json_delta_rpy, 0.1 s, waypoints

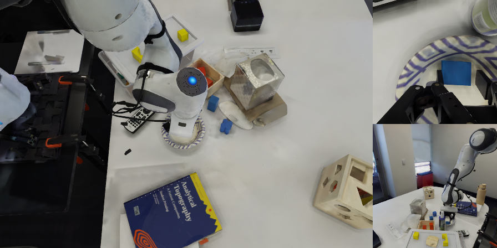R 494 -17 20, -10 18 -98, 87 50 0, 47. Camera 493 -391 783, 3 44 -90, 100 -8 -1

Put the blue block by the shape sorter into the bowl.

{"arm": {"position": {"x": 5.6, "y": -1.5, "z": 57.9}, "rotation": {"roll": 0.3, "pitch": 0.4, "yaw": -0.5}, "grip": 0.53}}
